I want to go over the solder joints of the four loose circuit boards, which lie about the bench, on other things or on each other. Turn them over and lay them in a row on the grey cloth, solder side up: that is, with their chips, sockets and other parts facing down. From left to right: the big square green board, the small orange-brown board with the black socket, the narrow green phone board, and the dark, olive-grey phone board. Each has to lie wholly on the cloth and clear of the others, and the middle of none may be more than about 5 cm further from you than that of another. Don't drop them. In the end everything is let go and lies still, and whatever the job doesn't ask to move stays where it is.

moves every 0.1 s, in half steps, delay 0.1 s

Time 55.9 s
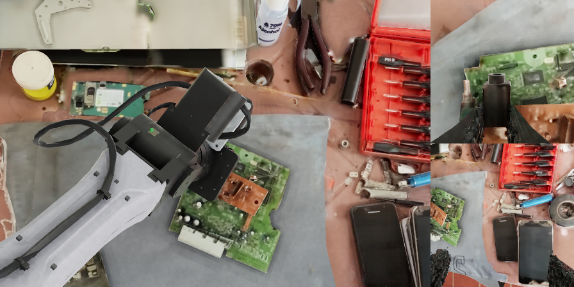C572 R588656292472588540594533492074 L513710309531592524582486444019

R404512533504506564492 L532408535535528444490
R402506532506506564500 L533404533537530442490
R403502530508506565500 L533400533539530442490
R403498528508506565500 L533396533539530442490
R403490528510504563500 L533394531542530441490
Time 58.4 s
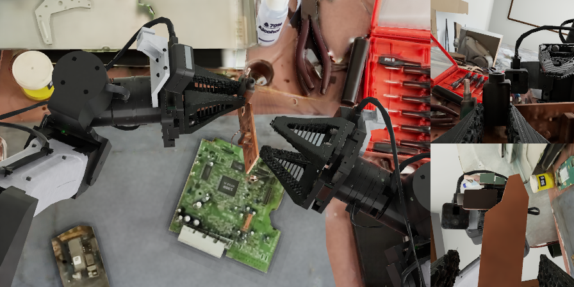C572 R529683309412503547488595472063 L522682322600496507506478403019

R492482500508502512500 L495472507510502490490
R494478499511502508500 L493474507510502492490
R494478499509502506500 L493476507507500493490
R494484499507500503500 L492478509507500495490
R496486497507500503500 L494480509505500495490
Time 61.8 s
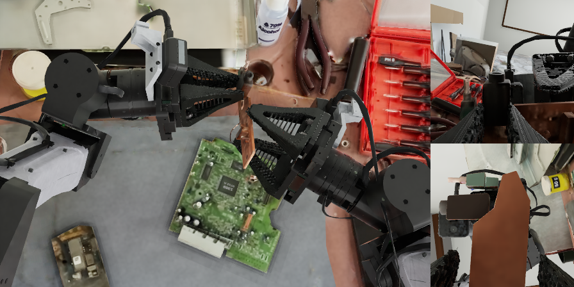C572 R522680312413499549483595473063 L521678322600491505503481402019

hold
hold
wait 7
R500498500502500500460
R500496500502500500460
R500498500502500500460
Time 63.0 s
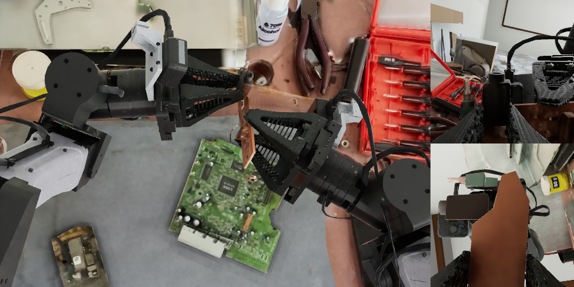C572 R522680312413499549483595473041 L521679322600491505503481402019

R500498500502500500464
R500498500502500500464
R500498500502500500464
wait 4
L500500500502500500518
L500500500500500500518
L500500500500500500515
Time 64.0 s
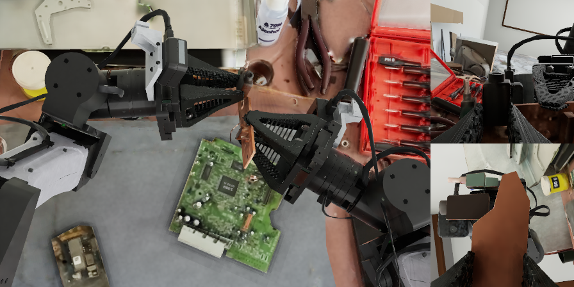C572 R522680312413499549483595473037 L521678322600491504503481402027

hold
hold
hold
L486502499
L474502499
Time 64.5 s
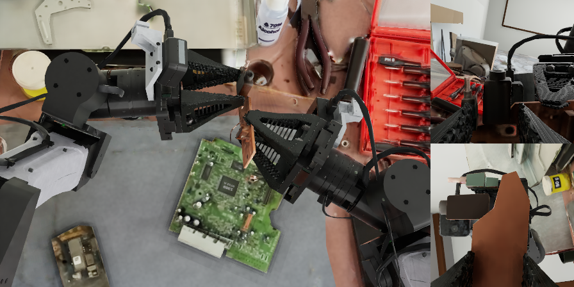C572 R522680312413498549483595474037 L521678322600491505503481402035

R504504499499498494490 L459508490503502507500
R509506498500498488490 L449512480504504513500
R518510493501496474490 L461516460507512526500
R527512489503494462490 L478514445512518535500
R536508484505494452490 L494520436512522543506
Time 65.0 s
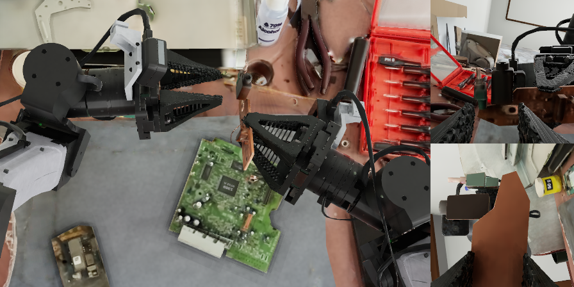C572 R523682312413503549489596474037 L515679323600498505505485401035

R540514481504492446490 L497538428509522549506
R539530475501490441490 L499554429504524552511
R542542471495490440490 L498560424502524553508
R545548468493490438490 L500558416504524556506
R547546466493490438490 L497552410504524556500
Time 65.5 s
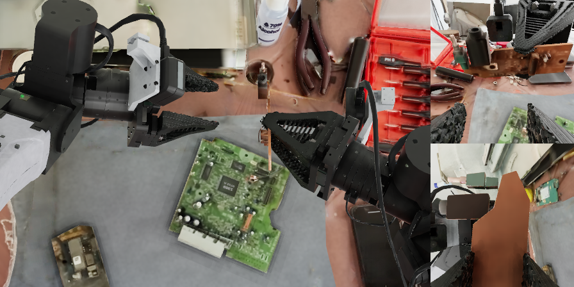C572 R529680311416525548519597482037 L514682316597525498499496400048

R551542465495492438490 L493546409504524554500
R555542466495492438490 L490542415506522554500
R557540466495494438490 L491538419506522552500
R559538466498494436490 L490532423509522551500
R562534465498496436490 L489530427509522551500
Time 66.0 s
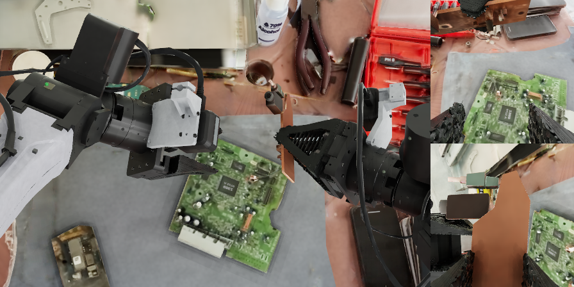C572 R536685308427552545551585486037 L515690304583555489486501401049

R562528463500494437490 L489528431509520551500
R560526461499494439490 L488528433509518551500
R560522461499494439490 L488528433509518551500
R557522458499494439490 L486528434509518551500
R556518460500494437490 L485528438509516549500
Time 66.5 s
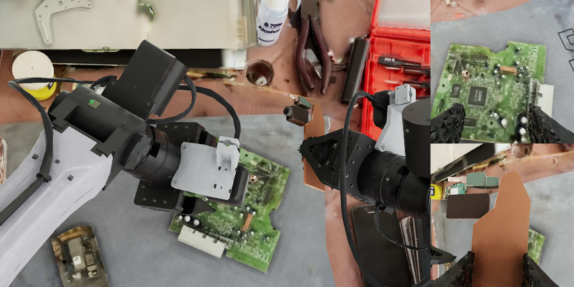C572 R545690307448572546577562489037 L515697294560579486473503404049

R558516460500494437490 L483530440509516549500
R560514463501494439490 L480528443510514547500
R551508467499496453490 L482516456505510536500
R551506467498496455490 L482510466503508529500
R551502469500498455490 L483506472502504523500
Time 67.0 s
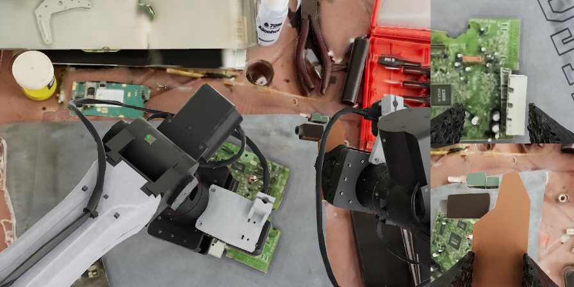C572 R551693303471584546593535495037 L515703285536593488463503407049

R544500470500498459490 L484506475499504518500
R542500469499498461490 L489506473495502513500
R542498471500498465490 L488504475494502509500
R540498473500498467490 L490502478493500507500
R540498473498498469490 L492500478493500507500
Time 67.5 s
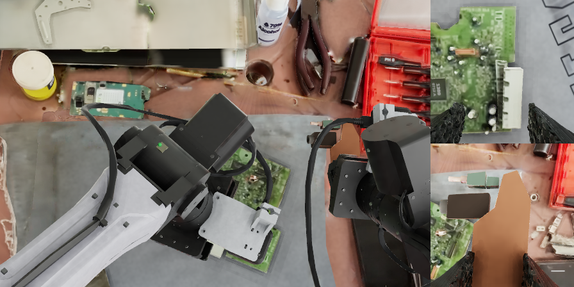C572 R555695302487587548599516498037 L514704285529595491461503408049

R538500471498500469490 L492500476491500504500
R538500471497500471490 L494500477491500504500
R532500471496500477490 L495500481493500503500
R530500473495500483490 L497500485494500501500
R526500472494502487490 L498498489
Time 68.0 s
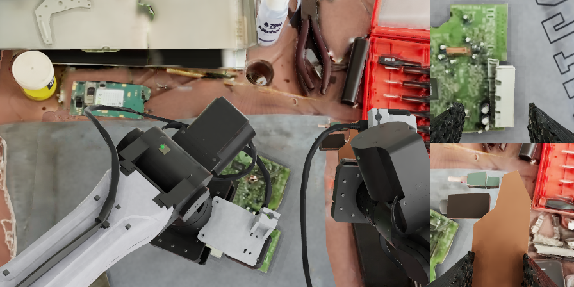C572 R558695302496587550600505499037 L513704283527596489460501408049

R522500472492502488490 L499498494
R522500472492502488490 L501498494
R520500471492500490490 L501498496
R517498475493500493490
R514498482497500495490
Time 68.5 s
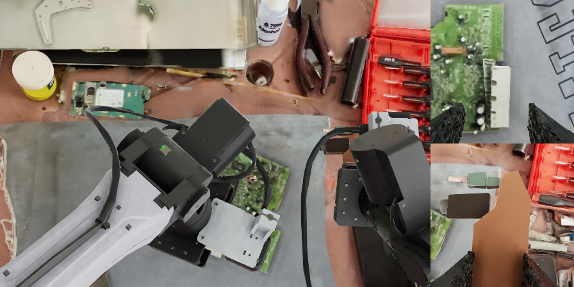C572 R559695300499587549600501499037 L512704282526596488460499408049

R508502487
R505506493
R503508494
R501508496 L498504500
R501506496
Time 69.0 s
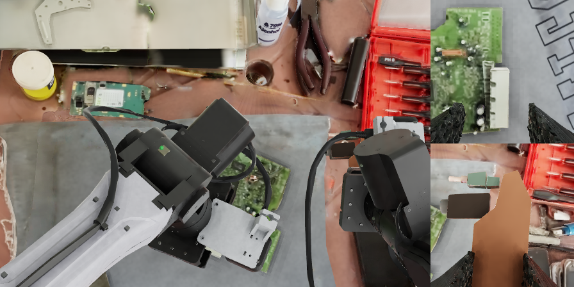C572 R561694299501588548600499499037 L513703282527595488460499408049

R501506496
R500506498
R500504498
hold
hold
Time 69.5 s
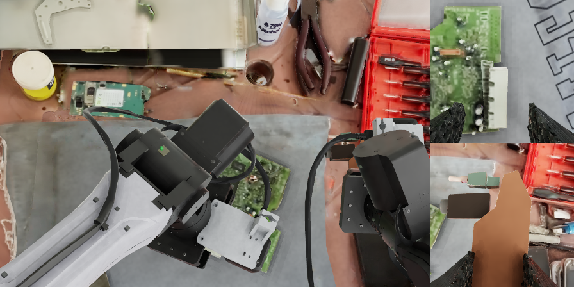C572 R561695298501588548600499499037 L512704281527595487460499408049

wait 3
L504512503
L507522503
L511534506500500498500
L515540509
L517542509
L517540509501500496500
L515540509
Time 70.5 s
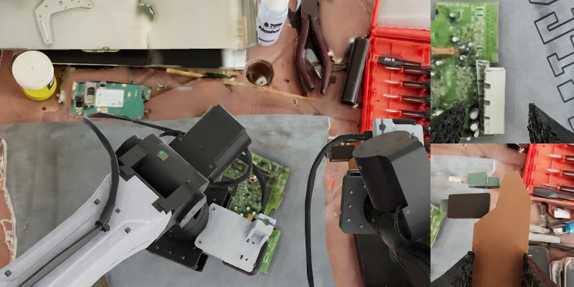C572 R561695298501588548600499499037 L512707281527595487461499408049

L513542507
L513544507
L513544507
L511544504
L511542504
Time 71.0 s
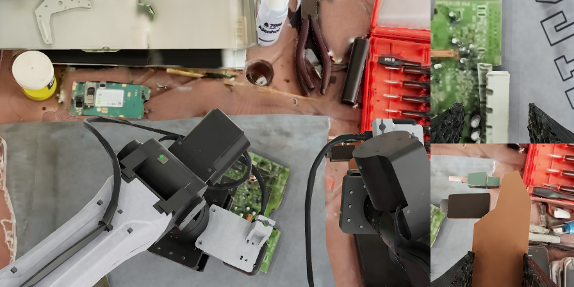C572 R561695298501588548600499499037 L513709281528595488461500408049

L509538504
L509532504
L510530502
L510530502
L508530501
